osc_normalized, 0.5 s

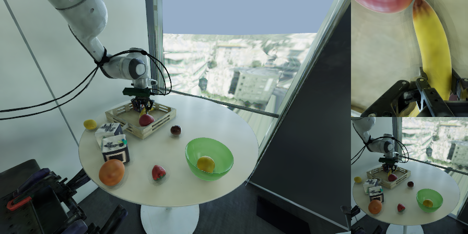R 672 160 23, -1 0 -100, -46 89 1, 34. Camera 240 -365 377, 72 48 -50, 57 -82 3

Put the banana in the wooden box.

[0.000, 0.000, -0.006, 0.000, 0.000, 0.000, 0.99]
